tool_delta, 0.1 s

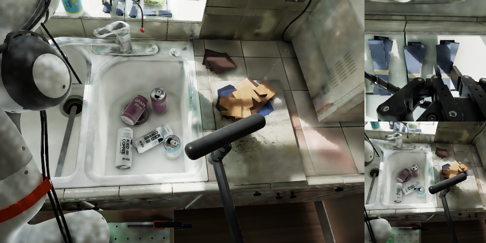R -199 622 754, -9 98 17, -99 -8 -8, 21. Camera 740, 10 90 42, 99 -11 0

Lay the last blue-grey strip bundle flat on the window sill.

R500501511499501501479
